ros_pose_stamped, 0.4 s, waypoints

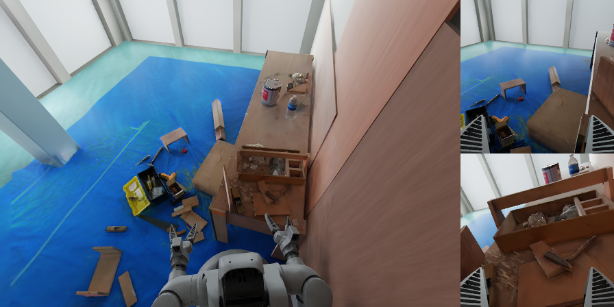R 341 -254 195, 93 2 -37, -10 -95 -29, 119. L 336 264 208, 93 2 -36, 2 -100 1, 119. Camera -86 28 1313, 63 -4 -77, -9 -100 -2
right_pose: {position: {x: 0.3408, y: -0.2543, z: 0.1954}, orientation: {x: -0.818, y: 0.124, z: -0.554, w: 0.094}}
right_gripper: {position: 0.1191}
left_pose: {position: {x: 0.3365, y: 0.2636, z: 0.2082}, orientation: {x: -0.824, y: -0.012, z: -0.567, w: 0.005}}
left_gripper: {position: 0.1190}

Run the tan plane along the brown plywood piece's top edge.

right_pose: {position: {x: 0.3640, y: -0.2095, z: 0.1510}, orientation: {x: -0.833, y: 0.089, z: -0.536, w: 0.101}}
